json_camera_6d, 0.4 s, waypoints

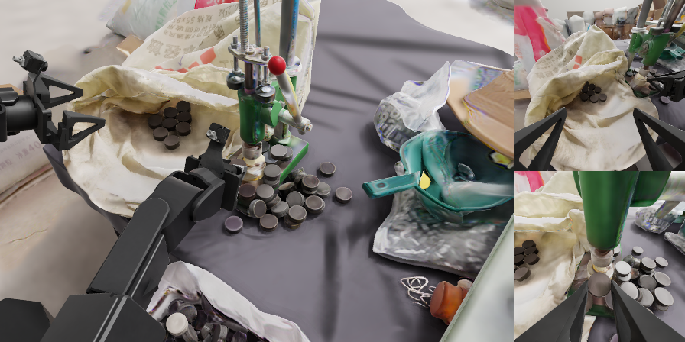R -40 -5 783, 43 -29 85, 88 35 -32, 32. L -304 -114 765, 75 -18 64, 59 61 -53, 99. Camera 665, 0 -67 -75
{"right": {"position": [-0.040, -0.005, 0.783], "rotation": [0.204, -0.891, -0.406, 0.880, 0.349, -0.323], "gripper": 0.032}, "left": {"position": [-0.304, -0.114, 0.765], "rotation": [0.291, -0.774, -0.562, 0.592, 0.607, -0.530], "gripper": 0.099}}

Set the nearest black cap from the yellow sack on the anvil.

{"right": {"position": [-0.030, -0.013, 0.798], "rotation": [0.204, -0.893, -0.400, 0.879, 0.347, -0.328], "gripper": 0.027}, "left": {"position": [-0.304, -0.114, 0.765], "rotation": [0.291, -0.774, -0.562, 0.592, 0.607, -0.530], "gripper": 0.099}}
